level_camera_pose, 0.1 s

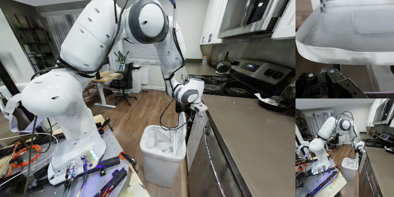R 287 509 545, 1 100 -1, 28 1 96, 64. Camera 401, 0 46 89, 100 0 0
R572627386501600499528501596064

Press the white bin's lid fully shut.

R555629393500600499528500596064
